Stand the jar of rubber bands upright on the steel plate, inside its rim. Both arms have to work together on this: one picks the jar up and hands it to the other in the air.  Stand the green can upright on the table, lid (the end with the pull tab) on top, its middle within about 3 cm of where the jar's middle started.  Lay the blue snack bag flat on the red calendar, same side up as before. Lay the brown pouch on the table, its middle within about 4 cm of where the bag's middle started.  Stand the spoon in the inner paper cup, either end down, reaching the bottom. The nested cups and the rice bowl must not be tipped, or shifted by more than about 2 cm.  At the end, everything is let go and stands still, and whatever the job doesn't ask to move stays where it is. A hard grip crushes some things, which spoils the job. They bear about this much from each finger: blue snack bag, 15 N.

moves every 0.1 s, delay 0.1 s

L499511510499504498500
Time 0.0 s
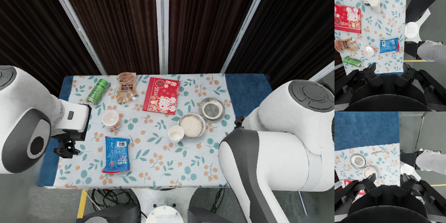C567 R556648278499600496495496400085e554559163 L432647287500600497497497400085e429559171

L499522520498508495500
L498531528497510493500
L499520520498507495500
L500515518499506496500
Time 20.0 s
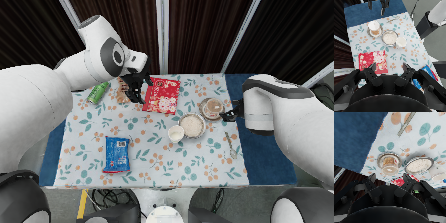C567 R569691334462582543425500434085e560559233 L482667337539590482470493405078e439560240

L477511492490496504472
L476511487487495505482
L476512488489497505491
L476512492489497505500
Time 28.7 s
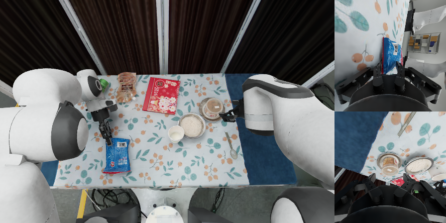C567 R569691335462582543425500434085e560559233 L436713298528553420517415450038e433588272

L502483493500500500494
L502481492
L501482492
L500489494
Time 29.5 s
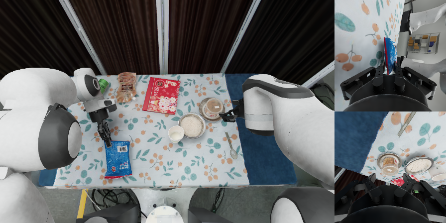C567 R569691335462582543425500434085e560559233 L438705295528553420517415450027e433582268

L499498500
L499498500
hold
hold
hold
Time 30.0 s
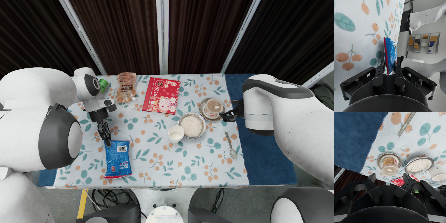C567 R569691335462582543425500434085e560559233 L437705295528553420517415450027e433581267

hold
L501486498500500500493
L502471495500499500493
L508463503500493501495
L514467512500488501500
L519482523500483499500
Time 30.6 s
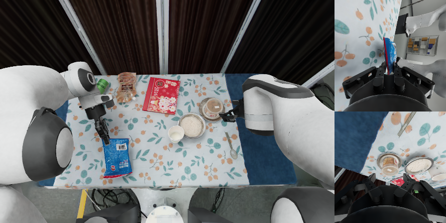C567 R569691335462582543425500434085e560559233 L439693296532553422521415451020e433576262

L520491527500481499500
L520496530500481499500
L521498530500481500500
L523500531500481500500
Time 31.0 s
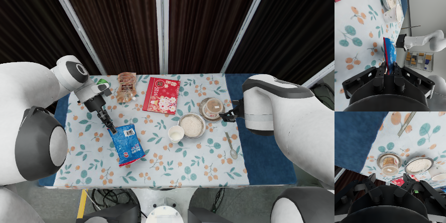C567 R569691335462582543425500434085e560559233 L447689307552553433532415458020e431575262

L522500530500481500500
L521501531499481499500
L522501531500481499500
L522502531500481500500
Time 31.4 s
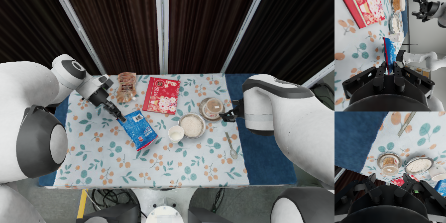C567 R569691335462582543425500434085e560559233 L456689319568553449542415469020e430576263

L522501531500481500500
L522500530500481500500
L522500530500480500500
L522500530500480500500
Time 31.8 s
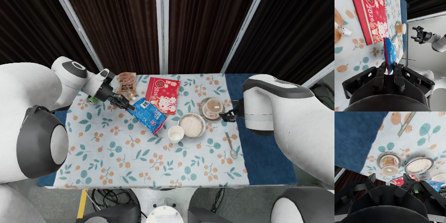C567 R569691335462582543425500434085e560559233 L464689332579553469550415482020e431576263

L522500530501481500500
L521502530501481500500
L521502530500480500500
L521504529500480500500
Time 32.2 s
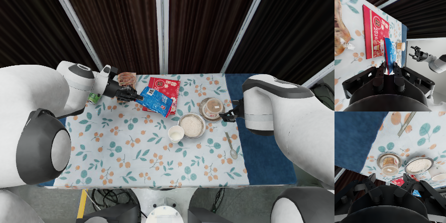C567 R569691335462582543425500434085e560559233 L473689345584553493553415496020e433575261

L519505528500482500500
L512504517500489500500
L507510512500492499500
L504514511500493499500
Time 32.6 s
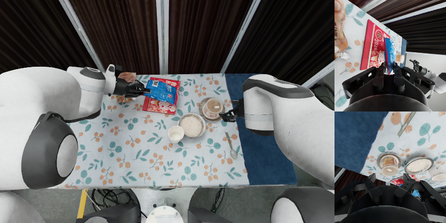C567 R569691335462582543425500434085e560559233 L479691354584553510553415507020e436575261

L506517511500493500500
L507510508500496500500
L502507505
L499508502
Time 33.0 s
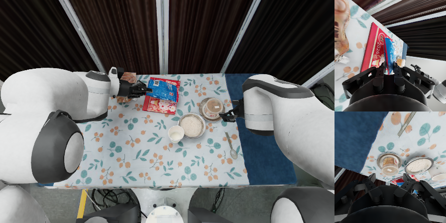C567 R569691335462582543425500434085e560559233 L481696357583553516552415510020e437578264

L499511501
L500508502
L501506502
L500507502
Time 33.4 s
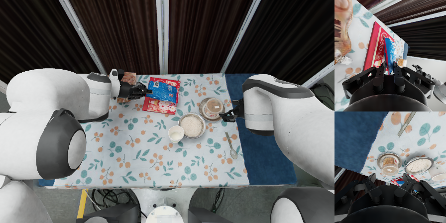C567 R569691335462582543425500434085e560559233 L481699357583553516552415510020e437579265

L500509502
L500506502
L500503502
hold
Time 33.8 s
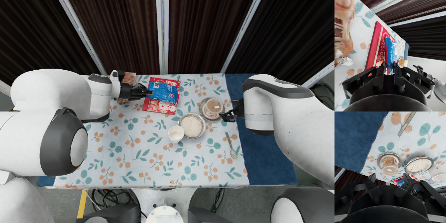C567 R569691335462582543425500434085e560559233 L481702357583553516552415510020e437581267

hold
hold
L500500500500499500525
L500500500500499500525
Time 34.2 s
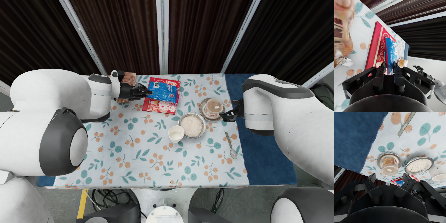C567 R569691335462582543425500434085e560559233 L481702357583553516552415510022e437581267

L496504499500500500522
L491508498500500500514
L482508496500500500505
L476506495
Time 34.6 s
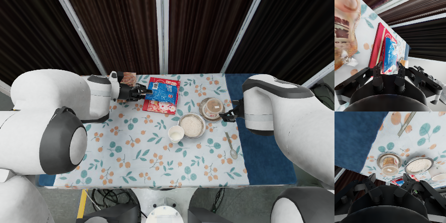C567 R569691335462582543425500434085e560559233 L479704357583553517552415511045e436581267

L471494493
L470487493
L478486493
L482473494
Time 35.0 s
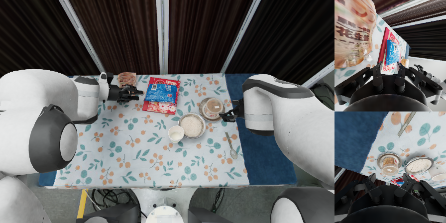C567 R569691335462582543425500434085e560559233 L467702355583553517552415510045e432579266

L483459494
L487465496
L494487495
L503510496
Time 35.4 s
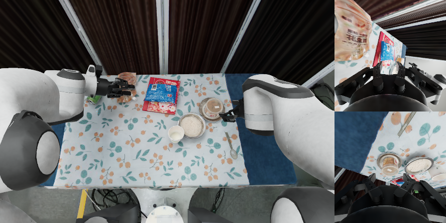C567 R569691335462582543425500434085e560559233 L461688354583553517552415510045e430572259

L503505500
L500496503
L499498500
L500502498
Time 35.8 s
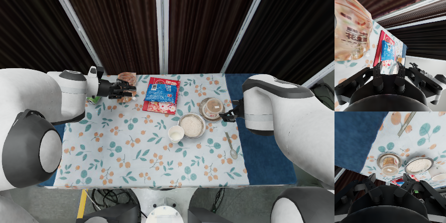C567 R569691335462582543425500434085e560559233 L462690354583553517552415510045e430573260

hold
hold
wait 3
L499504501495496504495
L498508503489492508495
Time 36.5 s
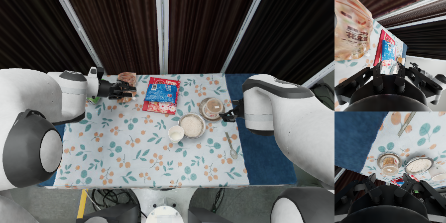C567 R569691335462582543425500434085e560559233 L462691354583554517552416512045e430573260

L499507506487491511500
L499504507488491511500
L495504508488491510500
L495504507488491510500
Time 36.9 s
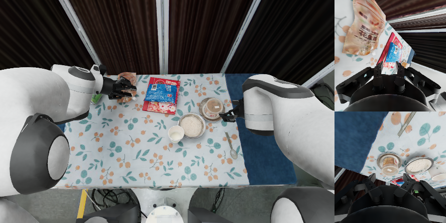C567 R569691335462582543425500434085e560559233 L461693356572568517560428534040e434572258

L497507505487491510500
L499509504487491511500
L499512502487491510500
L498511502488491510500
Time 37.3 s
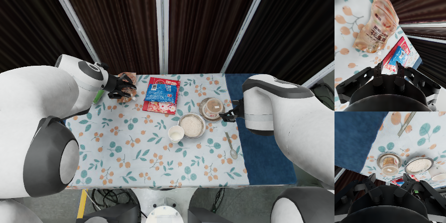C567 R569691335462582543425500434085e560559233 L460696357559580511563445554040e439573259

L498511502488491510500
L499511501487491511500
L499511502487491511500
L499511501487491510500
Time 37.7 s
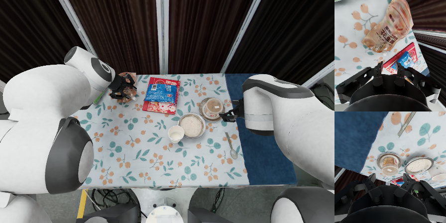C567 R569691335462582543425500434085e560559233 L459700357546589503561466571040e443575260

L498506501493495506500
L499506501494496505500
L498506500492494506500
L499508500491494507500
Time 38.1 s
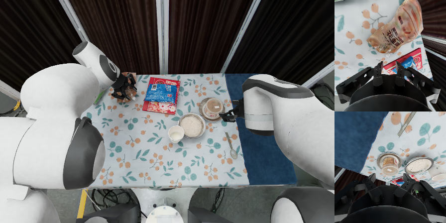C567 R569691335462582543425500434085e560559233 L459703357537593496557481580040e447578262

L501507502492494507500
L499507500491494507500
L499507501491495506500
L500504502495497503500
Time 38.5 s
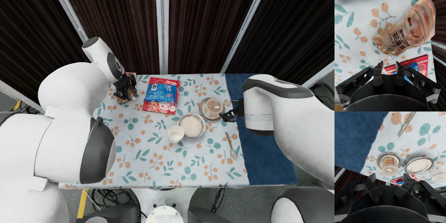C567 R569691335462582543425500434085e560559233 L459706357528595487551497586040e451582265

L500502501
hold
hold
hold
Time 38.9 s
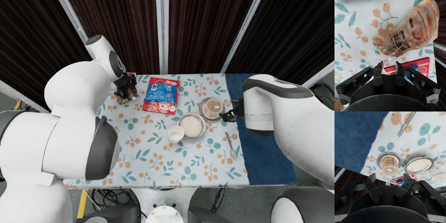C567 R569691335462582543425500434085e560559233 L458707358527595485549500587040e452584266

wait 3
L501507500
L502514500
L502518500
L501515501
L500509502
